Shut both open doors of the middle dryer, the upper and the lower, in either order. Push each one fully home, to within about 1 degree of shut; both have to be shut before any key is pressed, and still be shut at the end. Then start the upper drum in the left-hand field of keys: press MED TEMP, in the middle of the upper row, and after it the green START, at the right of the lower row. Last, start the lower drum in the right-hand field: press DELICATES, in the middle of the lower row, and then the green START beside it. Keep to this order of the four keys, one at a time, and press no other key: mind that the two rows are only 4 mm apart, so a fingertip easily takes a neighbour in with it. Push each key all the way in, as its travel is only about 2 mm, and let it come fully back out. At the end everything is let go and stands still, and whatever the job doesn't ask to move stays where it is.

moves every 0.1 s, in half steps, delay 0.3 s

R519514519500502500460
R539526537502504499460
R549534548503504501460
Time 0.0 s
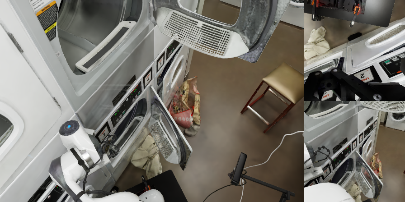C557 R429763324500600491418495443089e507707243

R544532546503502501460
R543530544503502501460
R545532543503502501460
R544534546502504499460
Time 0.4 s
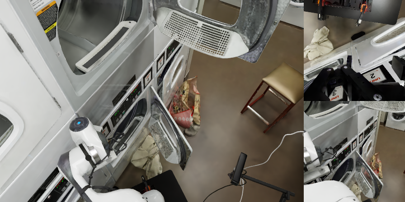C557 R437768331500600492417495445063e507707242

R544534546502504499461
R542532546502502499470
R543532544503502501480
R545532543503504501489
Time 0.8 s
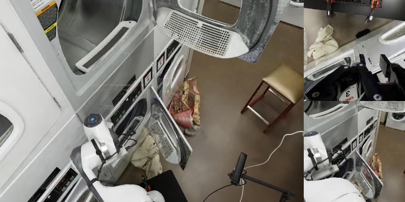C557 R446775340500600493415496447025e506706243

R545534543
R546536545500502500500
R544534546502504499500
R544532546
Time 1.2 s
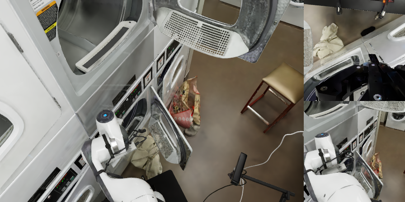C557 R455781349499600495414496449000e504705245

R543532544503502501500
R543534544503504501500
R545534543
R545534543502502499500
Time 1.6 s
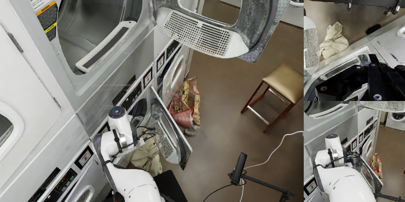C557 R464788358499600496413497451000e501702250

R546534545502504499500
R545534543
R547532543502504499500
R545532543
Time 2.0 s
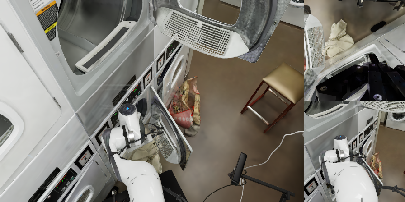C557 R473795367499600497411497454000e499699256

R545532543503502501500
R547534543503504501500
R548532544
R546532541500502500500
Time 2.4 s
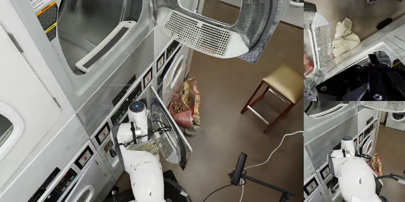C557 R483801375499600498410498456000e497697265

R545532543500504500500
R547532543503504501500
R547532543
R548532540503504501500
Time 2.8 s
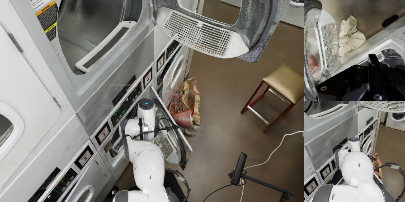C557 R492808383499600499409499459000e495695275

R549532542
R548530540502504499500
R548532540
R548532540503502501500
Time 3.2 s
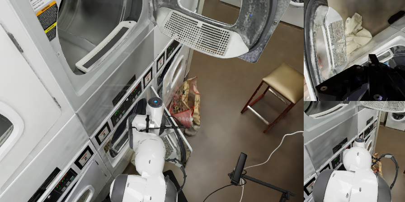C557 R502815392498600501408499461000e493695286

R550530539503504501500
R552528539
R552528539503504501500
R552530539
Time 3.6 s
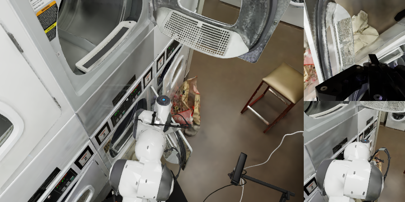C557 R513821399499600503407500464000e490697298

R555530535503502501500
R553528536500504500500
R555526535
R557526535500502500500
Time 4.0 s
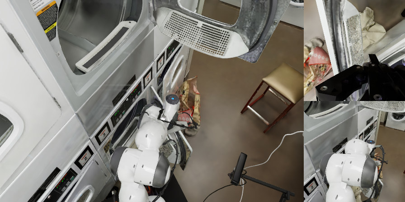C557 R524827407498600504406500466000e489700310

R555524535
R556524531
R554530532
R554534532
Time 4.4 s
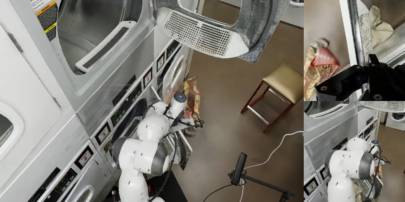C557 R535832413499600504405500468000e489706322

R537524521
R524526515
R515528514
R517528511
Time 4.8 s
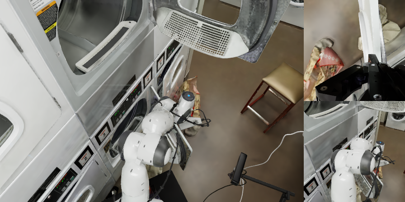C557 R547838419499600504405500468000e491713331

R513530508
R502522506
R505526502
R507520502
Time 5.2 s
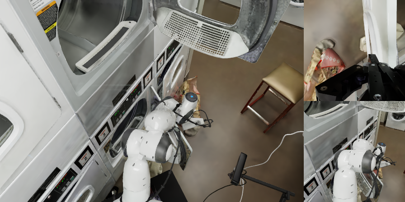C557 R550844421499600504405500468000e494717336

R501514504
R497512503
R500518500
R503518501
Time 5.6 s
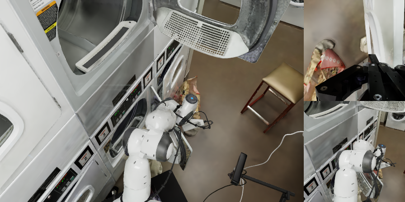C557 R551848421499600504405500468000e494719338

R501516502
R499514503
R501512502
R501504502
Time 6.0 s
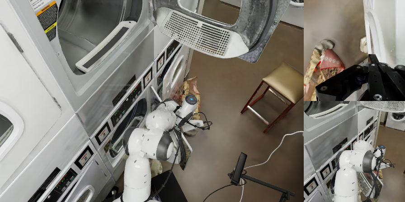C557 R551851421499600504405500468000e495720339

hold
hold
hold
hold
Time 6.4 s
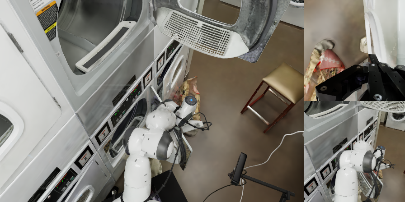C557 R551852421499600504405500468000e495721339

R487502492
R474502486
R464500481
R466498482503500501500
R468498482504498505500
R463500479503496509500
R450498478505492513500
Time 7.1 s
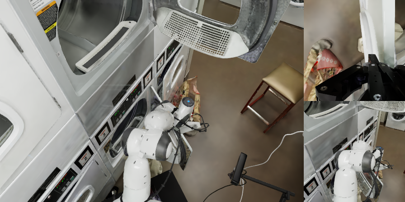C557 R546853419498600505405500468000e493719337

R440498475505490515500
R429498474509490518500
R428498477509490518500
R436498481509490518500
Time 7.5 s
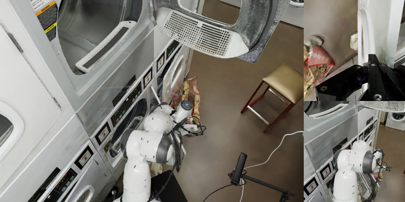C557 R537853415491599507407494464000e493715334

R434498483507490519500
R431498485507490519500
R433498486506492517500
R430498489508492516500
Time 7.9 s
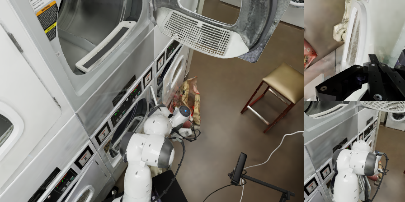C557 R523852411477597511411484456000e494711328

R429498492509490518500
R432498495507490519500
R433500496507490519500
R432502501507490519500
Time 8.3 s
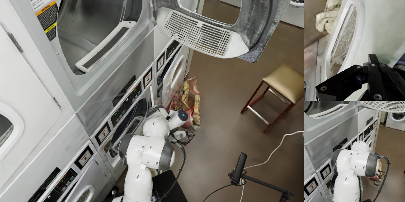C557 R509852408464592514417476449000e494709326

R434504498506492517500
R431508503506490517500
R429508509508490516500
R433508509506492517500
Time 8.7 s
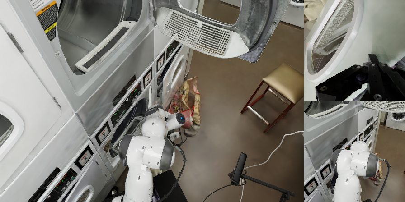C557 R494852408451586515425468442000e494709326

R436508512506492517500
R434508517507490519500
R437508519506490517500
R437510520506492517500
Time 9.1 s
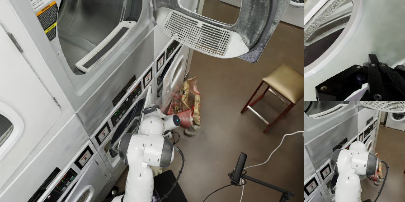C557 R480853409440579515434462436000e493711328

R433504522508492516500
R444504520507492514500
R452504519505492513500
R455502523505492513500
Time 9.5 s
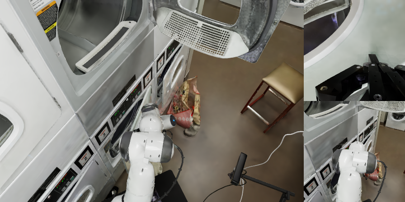C557 R466854413430570514443458429000e494715333

R472502516503496509500
R479504512502498506500
R476500511502496506500
R469500515502496506500
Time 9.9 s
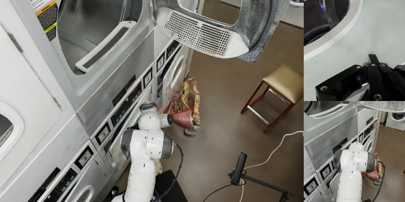C557 R456854417423562513452455425000e494719337

R476506515501498504500
R488504507
R491502505
R489502506
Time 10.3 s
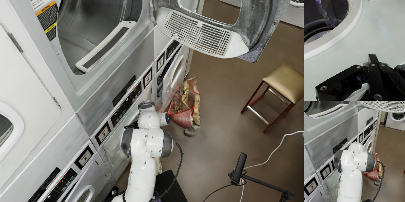C557 R451854419420559512455455423000e494721339

R488504507
R488504507
R489504506
R492502507
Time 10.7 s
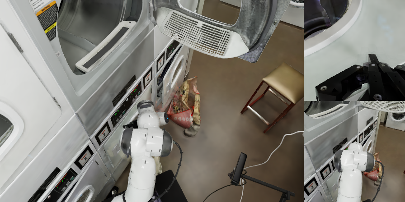C557 R449854421420559512456455423000e493722340

R491504505
R493504505
R493502505
R493502505
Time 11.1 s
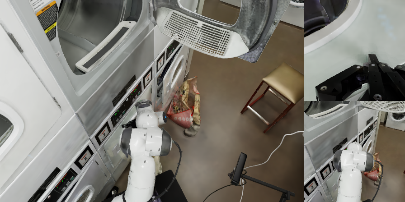C557 R447854422420559512456455423000e493722341

R493502505
R493502505
R493502505
R493502505
R493502505
R493502505
R512502492
R533502480
R561480480508506504500
R572454489515512507500
R577432500522516509500
R575432503524516508500
R579430512527518509500
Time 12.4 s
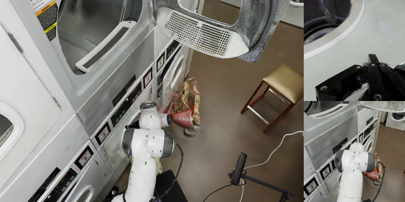C557 R455852420420557517454457422000e495720338

R582428515527518511500
R580426516525518510500
R579424518525518510500
R576422524527518509500
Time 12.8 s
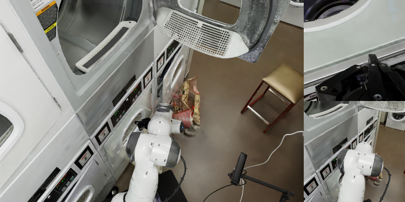C557 R472837422419547537446468422000e501712329

R575424524527518509500
R575426526525518510500
R573424527525518510500
R574422529527518509500
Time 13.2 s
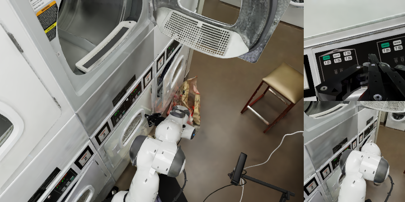C557 R489821427423532555438479425000e504709321

R574422529527518509500
R575422531525516510500
R573422531525516510500
R574424533527518509500
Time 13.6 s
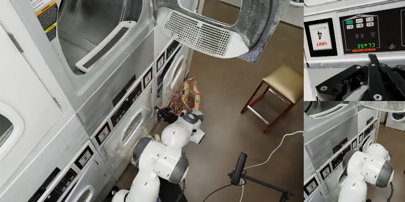C557 R505805433430515570429489431000e507707317

R573426531527518511500
R572424534526518512500
R574422533525518510500
R572422534525518510500
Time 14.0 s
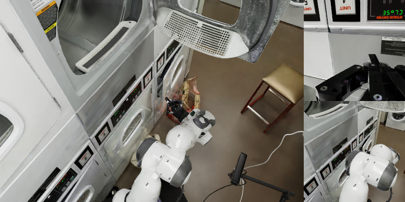C557 R521787440439495579421496439000e510707316

R571422532527518509500
R574424533527518509500
R572424534525518510500
R570420534525516510500
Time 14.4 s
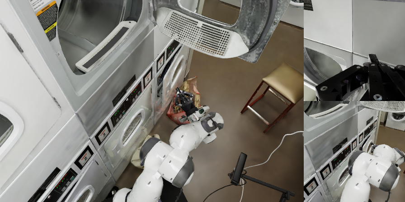C557 R536770447451476584413501450000e513709317

R570420534527516509500
R571420532527518509500
R571422532527518511500
R568418531526518512500
